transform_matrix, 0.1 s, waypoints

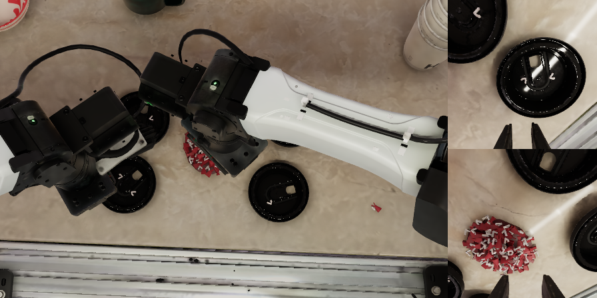R 201 -7 62, 0 -1 -100, -73 -69 1, 32. L 157 180 55, 3 -5 -100, -85 -52 0, 20. Camera 1 6 860, 24 -2 -97, -1 -100 1
right matrix: 0.686 -0.728 -0.003 0.201 -0.728 -0.686 -0.006 -0.007 0.002 0.006 -1.000 0.062; gripper: 0.032
left matrix: 0.523 -0.852 0.031 0.157 -0.850 -0.524 -0.051 0.180 0.059 0.000 -0.998 0.055; gripper: 0.020

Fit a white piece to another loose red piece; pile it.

right matrix: 0.686 -0.727 -0.005 0.185 -0.727 -0.686 -0.003 -0.054 -0.001 0.006 -1.000 0.063
left matrix: 0.527 -0.849 0.044 0.166 -0.846 -0.529 -0.068 0.163 0.081 -0.002 -0.997 0.055
